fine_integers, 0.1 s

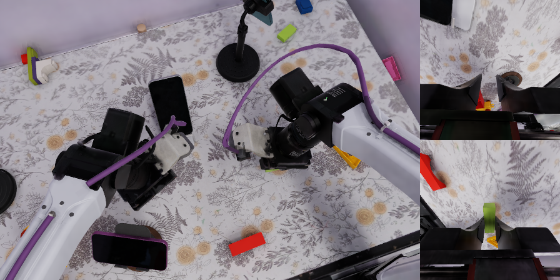R 295 -210 76, 1 34 -94, 98 -19 -6, 25. L 330 81 79, 9 -30 -95, -94 -35 2, 36. Camera 150 -6 772, 32 -10 -94, -31 -95 0
29477,-21043,7584,-22092,-18105,-3270,2531,33030,8094,7939,24037,-16625,3642,3629

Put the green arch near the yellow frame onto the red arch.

23938,-16163,9871,-21761,-18953,-3714,1103,35397,14775,9613,24355,-16086,3857,3664
